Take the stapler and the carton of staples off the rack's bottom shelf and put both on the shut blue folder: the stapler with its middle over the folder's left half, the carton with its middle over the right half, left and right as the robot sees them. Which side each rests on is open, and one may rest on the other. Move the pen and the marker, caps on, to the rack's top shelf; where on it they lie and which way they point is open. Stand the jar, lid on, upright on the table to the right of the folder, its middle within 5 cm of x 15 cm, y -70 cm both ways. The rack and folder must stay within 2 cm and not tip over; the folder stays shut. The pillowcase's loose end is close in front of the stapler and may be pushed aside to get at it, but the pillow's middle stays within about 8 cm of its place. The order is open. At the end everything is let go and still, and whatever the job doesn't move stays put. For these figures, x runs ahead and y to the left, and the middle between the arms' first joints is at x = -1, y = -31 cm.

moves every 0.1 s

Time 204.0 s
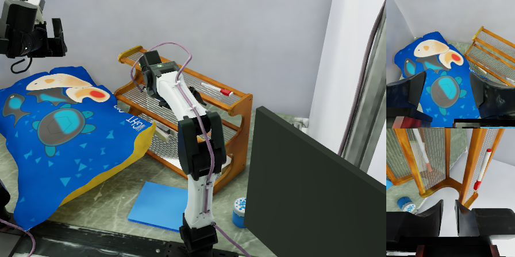C538 R505692520545568558540427555023 L399648535509528596600496492088

R489549518497495510500
R493547521496494508500
R497543522496494505500
R498537521496493502500
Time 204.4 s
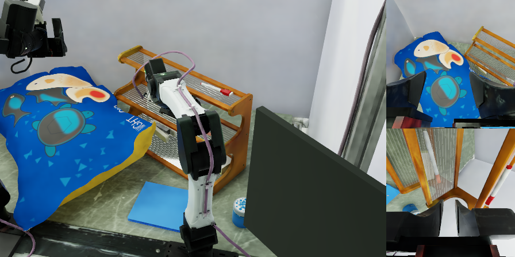C538 R505701523539572558543430558023 L399648535509528596600496492088

R496532518496494501500
R496530516495494500500
R497528515495495500500
R498527513495496500500
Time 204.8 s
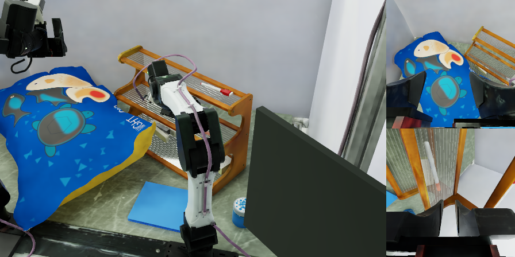C538 R505705528536572559541431560023 L399648535509528596600496492088

R498528511495496500500
R498527509495496500500
R499527506494498500500
R501527504494499500500
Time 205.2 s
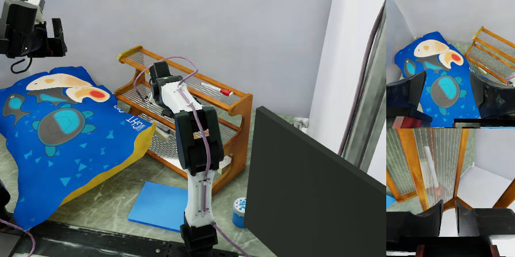C538 R505707530536573559539431561023 L399648535509528596600496492088

R502528502493500499500
R501525501494500500500
R500523501494500500500
R499521500495499500500
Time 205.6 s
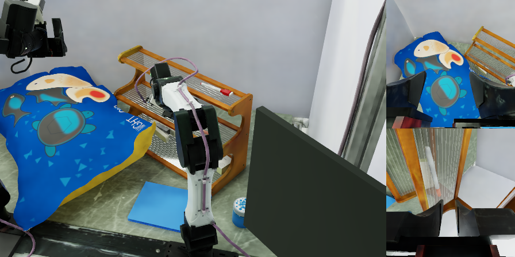C538 R506709530536573557540432562023 L399648535509528596600496492088

R499521500495499500500
R499520500495499500500
R499520500495499500500
R499518500496499500500
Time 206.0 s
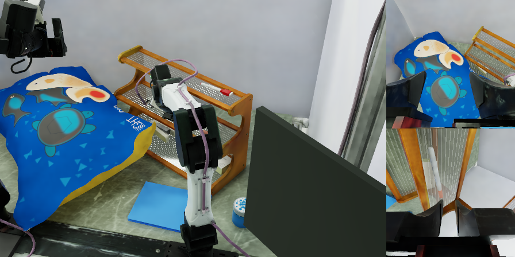C538 R506711530536575556539434564023 L399648535509528596600496492088

R499512500497499500500
R499505501
hold
R500498501
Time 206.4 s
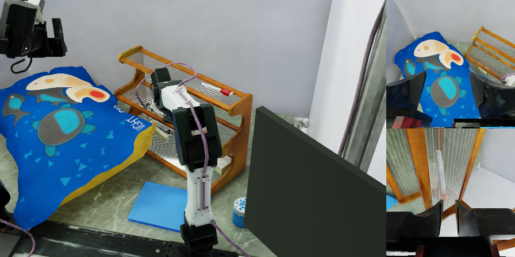C538 R506714530536576554539435565023 L399648535509528596600496492088

hold
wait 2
R499503499496499502500
R498508498493498504500
R497514497486497507500
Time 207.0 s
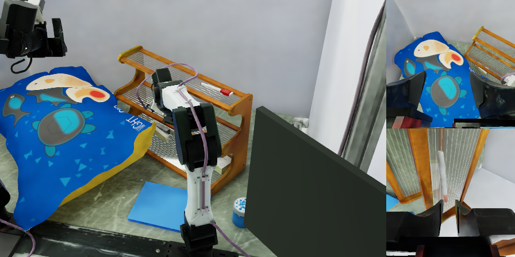C538 R506716530534578552540438568023 L399648535509528596600496492088

R496514496482497509500
R496508497485497509500
R496507495486498509500
R497506493486498508500
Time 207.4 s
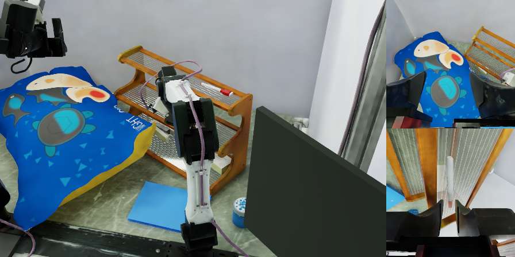C538 R506720530527587541543451576023 L399648535509528596600496492088

R497504494488498507500
R498504497489499506500
R498506496490499505500
R500505498492500504500
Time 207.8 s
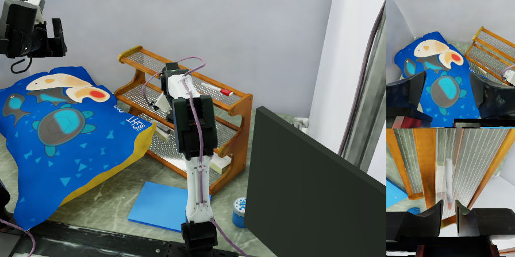C538 R506720531523591535545458579023 L399648535509528596600496492088

R501504500494501503500
R500504499496501502500
R500504498496501501500
R499504496496501501500
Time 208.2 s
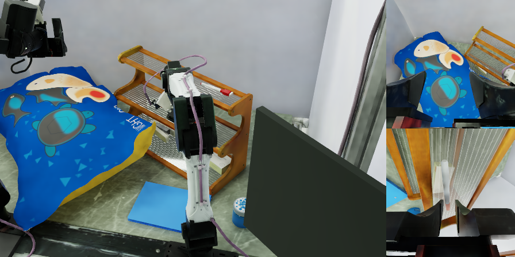C538 R506720532522591534546459579023 L399648535509528596600496492088

R499504496496501501500
R499504496496501501500
R499504496496501501500
R499504496497501501500
R499504496
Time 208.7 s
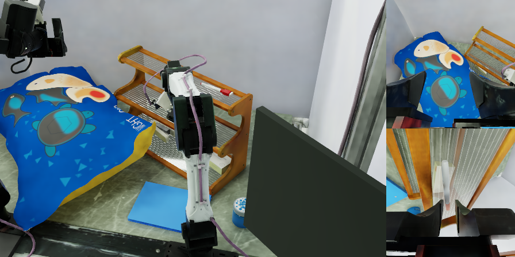C538 R506720532522592533546460579023 L399648535509528596600496492088

R499504496
R499503496
R499503496
R499503496498500501477
R499503496498500501477
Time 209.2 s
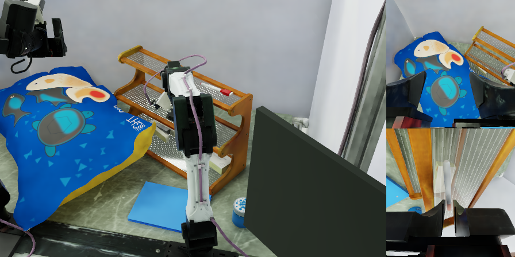C538 R506721531522592532547462579013 L399648535509528596600496492088

R499502498499500500485
R500501499499500500491
R500501499499500500491
R500501499499500500491
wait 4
R500499500
R500498500500500499491
R501494500502500498491
R501489499504501497491
R500482500510502494491
R500476500515503491491
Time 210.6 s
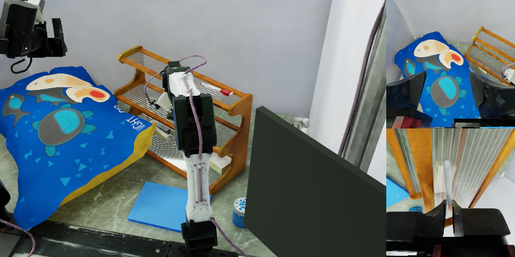C538 R506721531523592532548461578010 L399648535509528596600496492088

R503466493520504488491
R504456488525505485491
R506442483526506484491
R509430482528507484491
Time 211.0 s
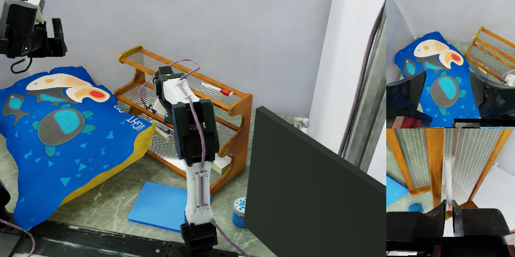C538 R506715525533585541545448573010 L399648535509528596600496492088

R506422480524506485491
R506422474519505485491
R504419482516504485491
R502413494518503486491
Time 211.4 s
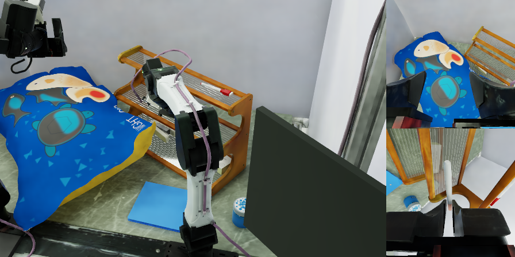C538 R504699520541576550540435565010 L399648535509528596600496492088

R505428500517503489491
R509439514515502490491
R511451527512502490491
R513459540511501492491
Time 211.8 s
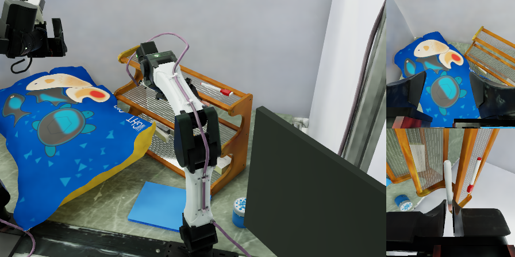C538 R503685524544570557536428560010 L399648535509528596600496492088

R515465543512500494491
R517472537511500495491
R513478532510499498491
R507481529510498501491
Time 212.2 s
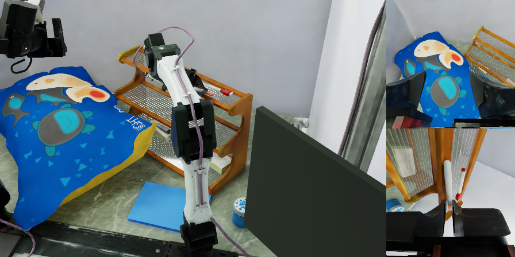C538 R508685533547568556535428559010 L399648535509528596600496492088

R504484525509498503491
R502484520509498502491
R502486515507499502491
R501488511505499501491
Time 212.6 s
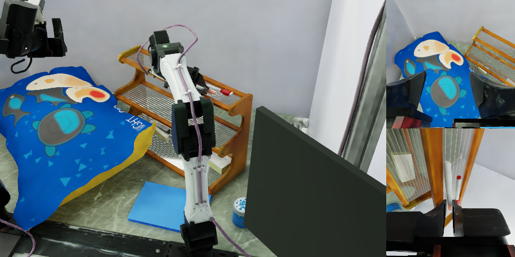C538 R509686537544570556538429559010 L399648535509528596600496492088

R502490509504499501491
R502492507503499501491
R504490504503500501491
R505491504503501500491
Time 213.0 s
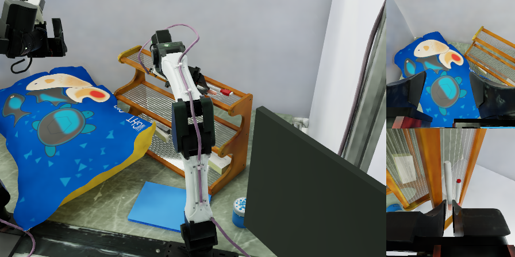C538 R509687538543571555540430560010 L399648535509528596600496492088

R504490504504501500491
R504490503504501499491
R503490503504501499491
R503490503504501499491
R503490503504501499491
R503490503504501499491
R503490503504501499491
R502491502504501499491
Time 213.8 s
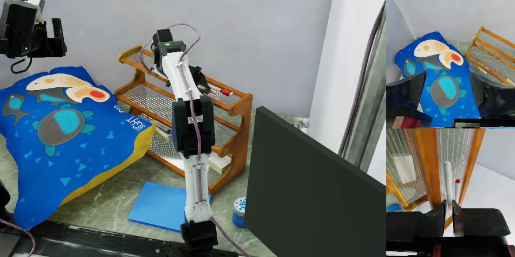C538 R510687539543572555540430560010 L399648535509528596600496492088

R502491502504500499491
R501491502504500499491
R501491502504500499491
R501491502504500499491
R501492501503500499491
R501492500
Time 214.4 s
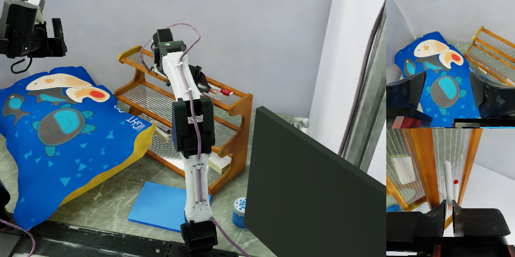C538 R510686540544571556540430558010 L399648535509528596600496492088

R501493500
R501494499
R500496499
R500498498
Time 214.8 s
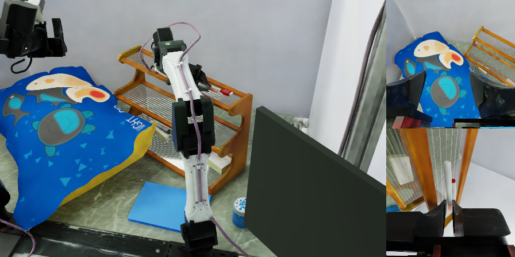C538 R510685540544570556540428558010 L399648535509528596600496492088

R500498498
R500499498
R500499498
hold
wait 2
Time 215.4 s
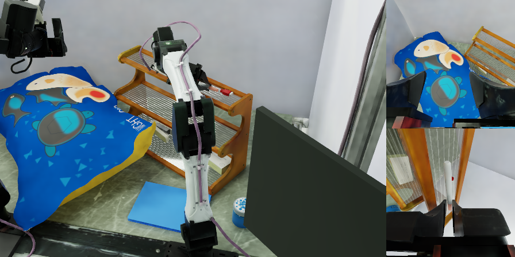C538 R511684539544569557540428557010 L399648535509528596600496492088

R499503500
R499503500
R500502500499500500514
R500501500499500500511
R500499499499500499511
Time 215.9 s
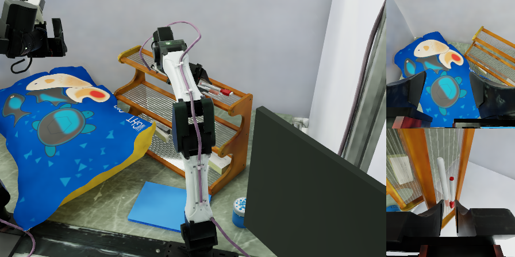C538 R511684539544569557540428557021 L399648535509528596600496492088

R500498499
R501496498
R501495497
R501490495497500499500
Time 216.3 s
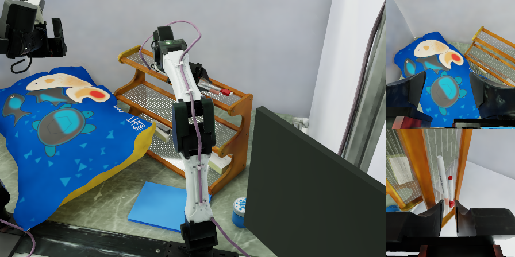C538 R511683539544569558540428556021 L399648535509528596600496492088

R501486494496500498500
R499483486498500497488
R496488479499501496488
R491501467499501496482
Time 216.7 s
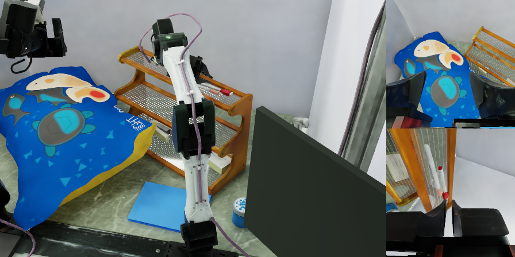C538 R511676537545566560539425554006 L399648535509528596600496492088

R485502457503501497491
R487502458505501498500
R489508463506500500500
R491518469505499502500
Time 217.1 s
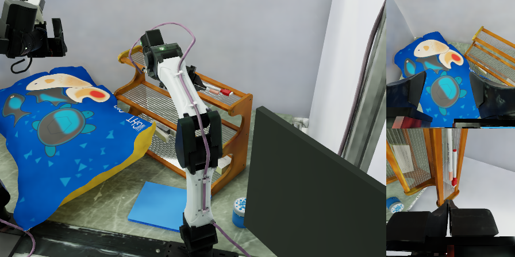C538 R507676522545563563535422552000 L399648535509528596600496492088

R491527474
R491533477499497503500
R492536480499496504500
R494543479497494505500
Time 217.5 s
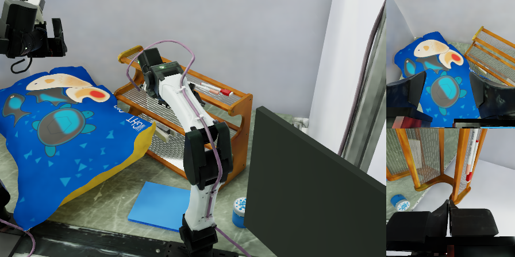C538 R506684513542564564534423554000 L399648535509528596600496492088

R494533486497495505500
R491533487496494506500
R490536487495493506500
R490548480492492505500
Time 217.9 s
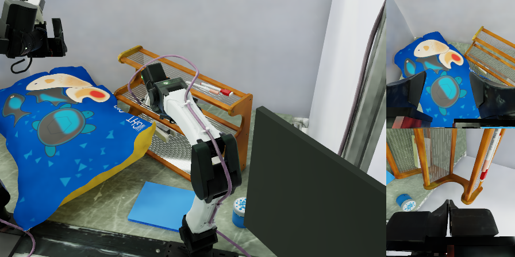C538 R507692507538566565534425557000 L399648535509528596600496492088

R491540483493493504500
R491539485492492505500
R491541486492491505500
R492550482489490505500
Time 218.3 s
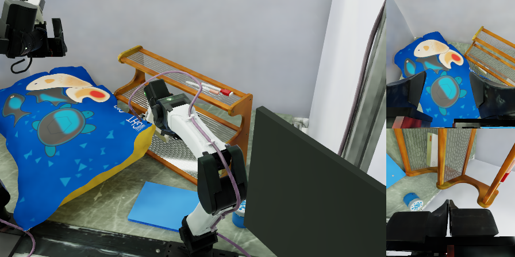C538 R506702501532570564533429562000 L399648535509528596600496492088

R493540486490492503500
R492540488490491504500
R492543490489490504500
R494554485487489505500
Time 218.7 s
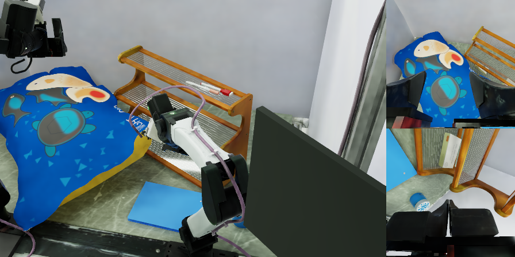C538 R506712496526575561530434569000 L399648535509528596600496492088

R494556483486489505500
R495555484486490506500
R495553485487490506500
R498553485487493507500
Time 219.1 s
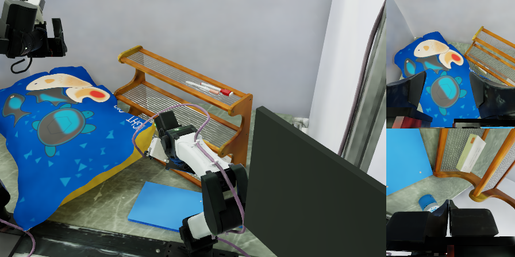C538 R507727490519582554526443578000 L399648535509528596600496492088

R500553485488495508500
R499540490491497507500
R501534493492501508500
R503530495493504509500
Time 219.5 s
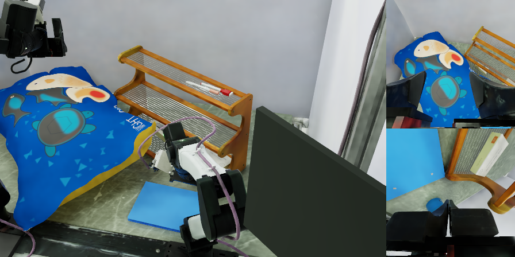C538 R509736487516586549530449581000 L399648535509528596600496492088

R507533494493507510500
R508536492492508510500
R507536493492508511500
R505533494492507511500
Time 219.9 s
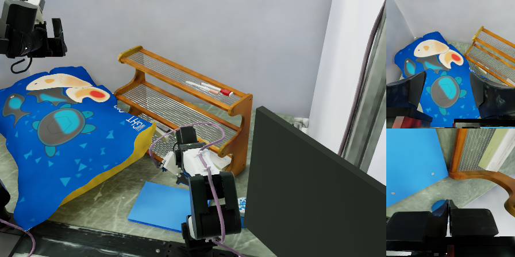C538 R514742486515588545543453577000 L399648535509528596600496492088

R502528495493504509500
R500526495494503508500
R498524494494502508500
R499523494494502508500
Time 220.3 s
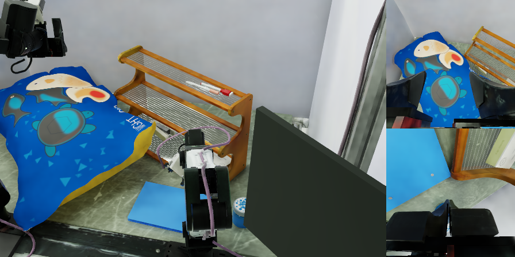C538 R516747486514590542550457575000 L399648535509528596600496492088

R499522493494502507500
R498520491493501506500
R498519489493501505500
R499519488492502504500
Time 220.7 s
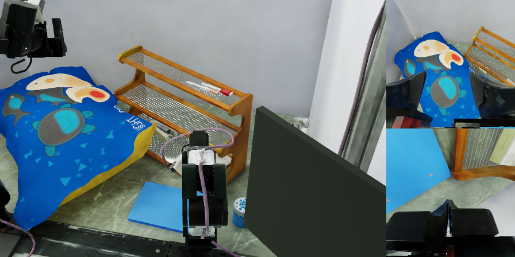C538 R518749485514590540553459574000 L399648535509528596600496492088

R499519486492502504500
R498518487492501504500
R497515489493501504500
R496514490494500504500
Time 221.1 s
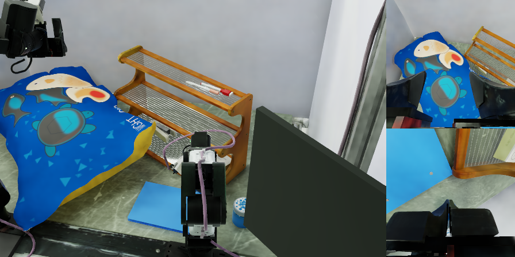C538 R519750485514591538555460574000 L399648535509528596600496492088

R495514490494500504500
R495513491494499504500
R495513491494499504500
R495512491495500504500
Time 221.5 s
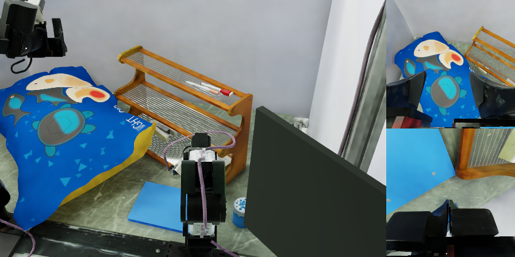C538 R518752483513592536555463575000 L399648535509528596600496492088

R496508494496499503500
R497504497
R499501499
hold
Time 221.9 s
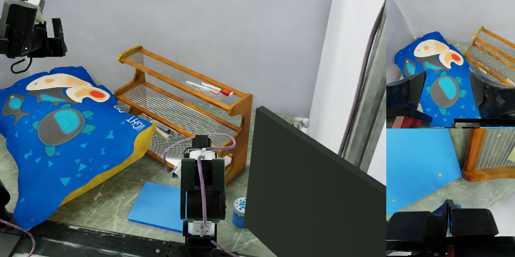C538 R517754482510594534556466576000 L399648535509528596600496492088

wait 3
R500500501501500499500
R500501502
R499504503502501499500
R499507505503502499500
R499510505503502499500
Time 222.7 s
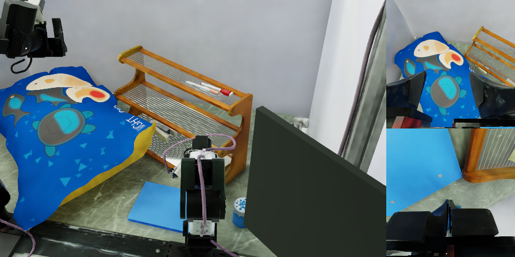C538 R517755482510594534556466576000 L399648535509528596600496492088

R498511505503503499500
R498510505503502499500
R498508505503502498500
R500505503502502498500
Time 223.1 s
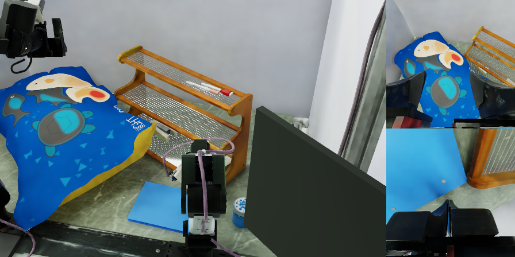C538 R517758482510594534557467575000 L399648535509528596600496492088

R500503503502502498500
R500501502502502498500
R498501502502502498500
R496501502501502498500
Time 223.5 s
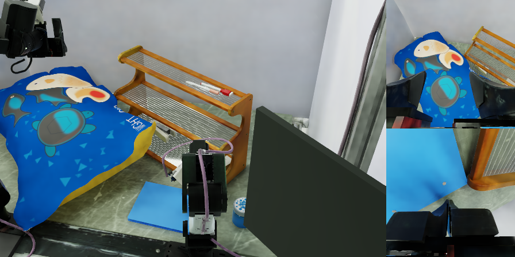C538 R516758483510593534557466575000 L399648535509528596600496492088

R495501503501503498500
R495501504501503498500
R494499505502503498500
R494497507503503498500
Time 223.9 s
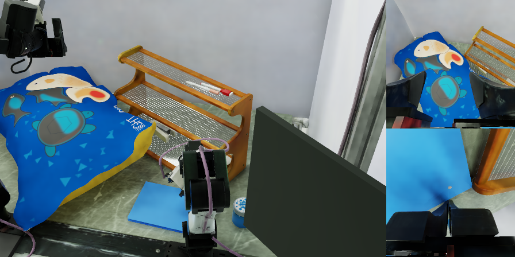C538 R514760482511594532556468576000 L399648535509528596600496492088

R494496508504503498500
R494496509504503499500
R493496509504503499500
R494496509504502500500
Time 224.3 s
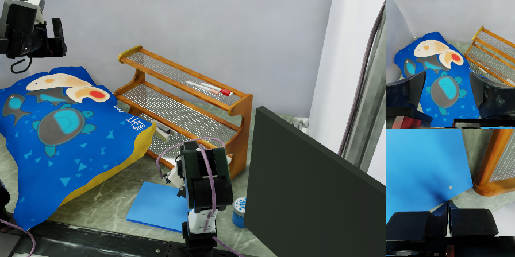C538 R513760482513594532556466576000 L399648535509528596600496492088

R494495510504502500500
R494496508503501501500
R493496507502499501500
R493496507
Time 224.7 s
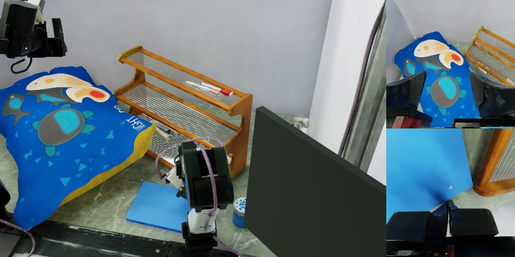C538 R512760482514594532556466576000 L399648535509528596600496492088

R494496507
R494496507
R495496507
R495496507
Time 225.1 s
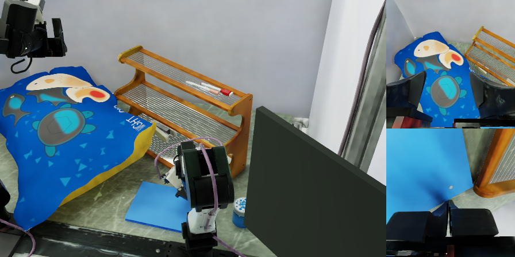C538 R512760482513594532555466576000 L399648535509528596600496492088

R497497506
R498497505
R499498503
R500498503
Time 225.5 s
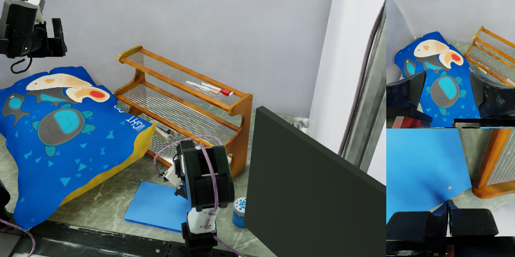C538 R511759483512594533556466576000 L399648535509528596600496492088

R501499502
R501499502
hold
hold
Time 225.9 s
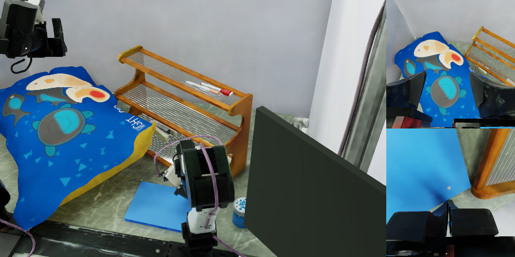C538 R511759484512593534556466575000 L399648535509528596600496492088

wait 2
R500500500500501500500
R499500500
R498500500
R497500500
R498500500
hold
